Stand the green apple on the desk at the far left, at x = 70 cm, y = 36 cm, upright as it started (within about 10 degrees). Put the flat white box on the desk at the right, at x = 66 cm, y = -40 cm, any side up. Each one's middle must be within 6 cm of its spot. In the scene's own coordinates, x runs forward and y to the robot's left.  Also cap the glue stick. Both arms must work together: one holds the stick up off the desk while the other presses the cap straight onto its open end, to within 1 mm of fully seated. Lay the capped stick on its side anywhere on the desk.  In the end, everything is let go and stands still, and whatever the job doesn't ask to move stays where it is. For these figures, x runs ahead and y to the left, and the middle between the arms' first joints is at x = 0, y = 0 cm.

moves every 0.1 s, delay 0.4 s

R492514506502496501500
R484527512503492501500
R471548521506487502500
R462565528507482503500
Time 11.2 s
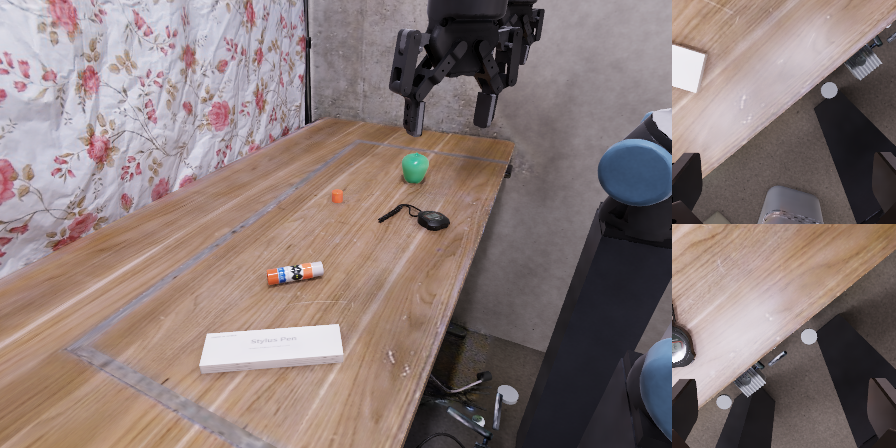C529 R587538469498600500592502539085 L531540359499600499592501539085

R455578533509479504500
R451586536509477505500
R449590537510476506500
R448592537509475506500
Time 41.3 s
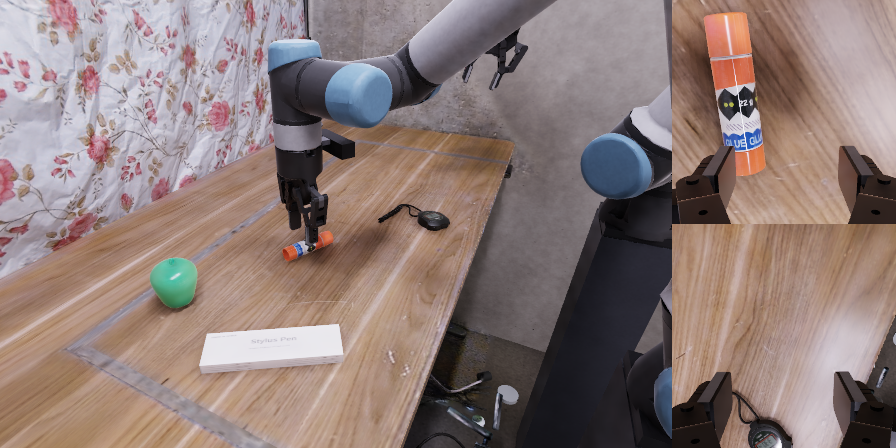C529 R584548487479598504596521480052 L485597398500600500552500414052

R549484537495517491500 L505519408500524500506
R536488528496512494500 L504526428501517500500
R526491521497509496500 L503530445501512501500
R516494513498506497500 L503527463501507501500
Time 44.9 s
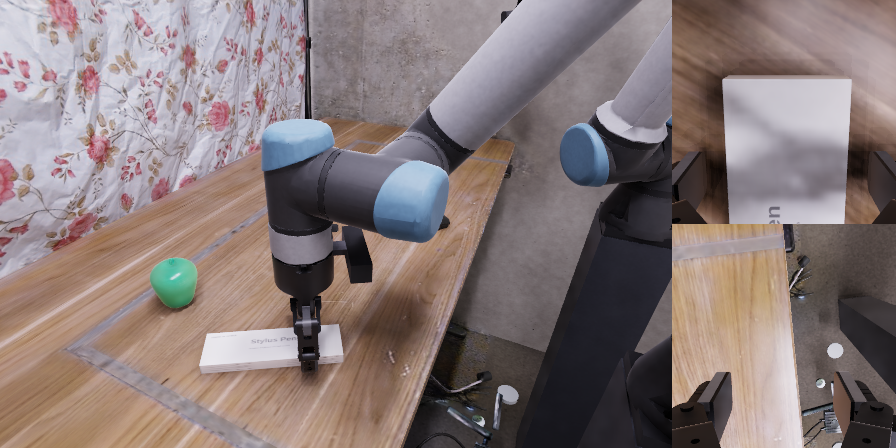C529 R615538510500600500584500446052 L490613348501600500510500400081

L500499500500500501460
L500482501500500501460
L500465501500500500460
L506453521500503500460
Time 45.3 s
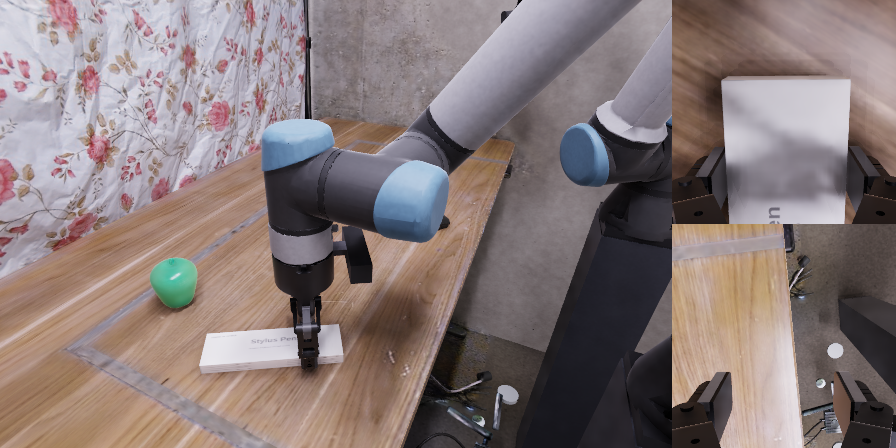C529 R615538510500600500584500446052 L490613348501600500509500400055

L510445541500506500490
L517456566500510500490
L522469584501513500490
L525482596501514500490
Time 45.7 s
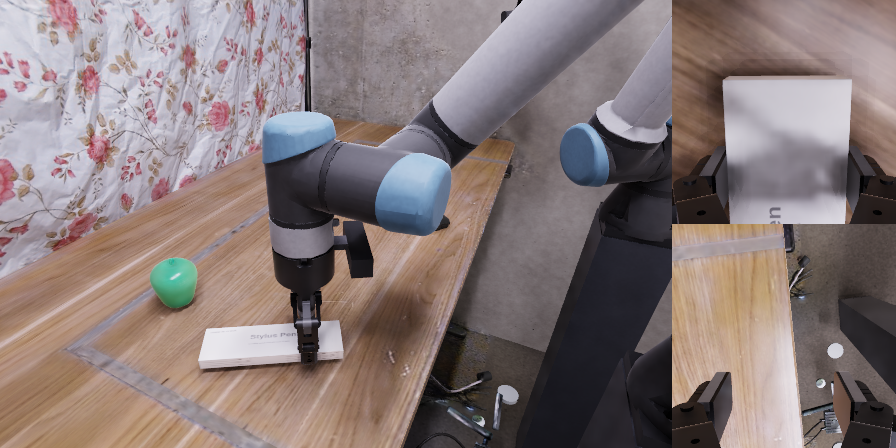C529 R615538510500600500584500446052 L490609349500600500509500400054

L527491603501516500490
L528495607500516500490
L529498609500516500490
L530500610500517500490
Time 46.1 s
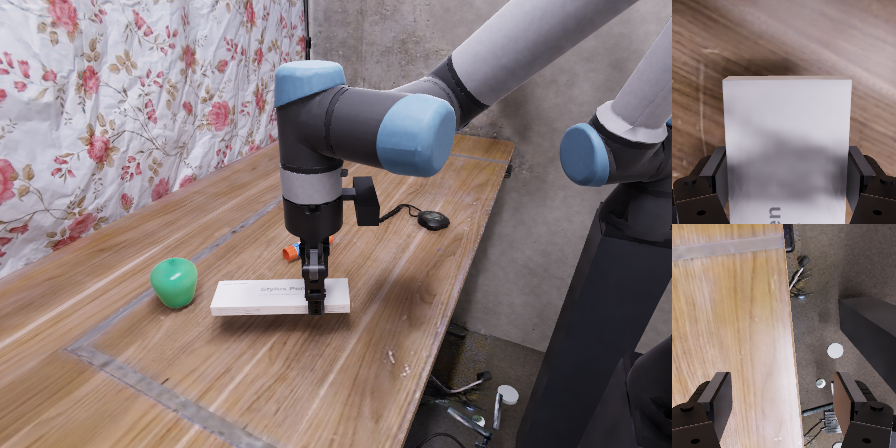C529 R615538510500600500584500446052 L494598365500600500500500400054

L530500610500517500490
L530501610500517500490
L530501610500517500490
L530501610500517500490
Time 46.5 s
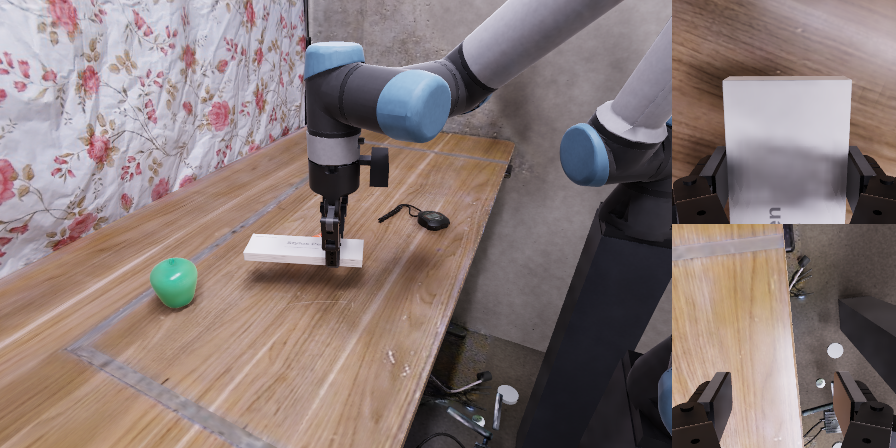C529 R615538510500600500584500446052 L500597387500600500488500401054

L530501610500516500490
L530501610500516500490
L530501609500516500490
L530502609500517500490
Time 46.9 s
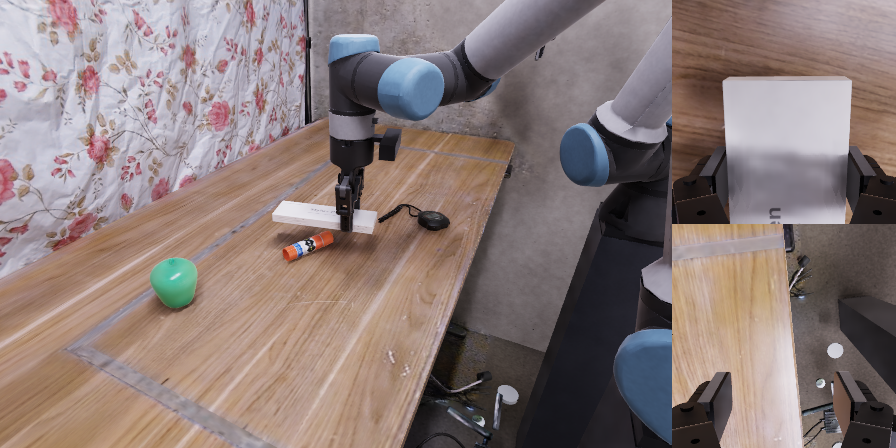C529 R615538510500600500584500446052 L507597414500600500474500404054

L530502609499517500490
L530502609499517500490
L530502610499517500490
L530502610500517500490
